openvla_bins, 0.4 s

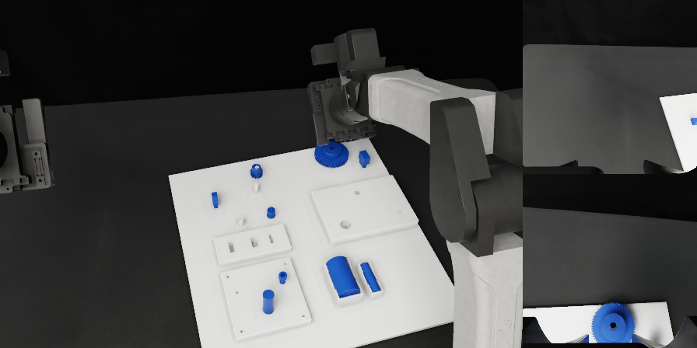R 129 -59 922, -14 3 99, 98 -16 15, 48. L -302 8 653, -9 -10 99, 99 -11 8, 74. Camera 706, 0 -67 -74

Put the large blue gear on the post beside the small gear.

127 128 130 128 128 127 163 128 128 128 128 128 128 254
